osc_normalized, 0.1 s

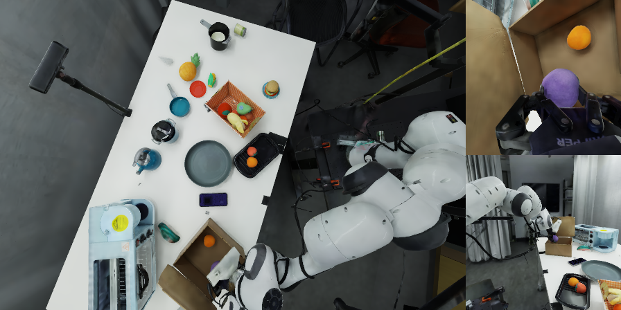R 805 367 133, 53 17 -83, -76 -34 -55, 63. Camera 668 -52 886, -2 -10 -99, -98 18 0

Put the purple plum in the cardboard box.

[0.006, 0.003, -0.063, 0.000, 0.000, 0.000, 0.48]
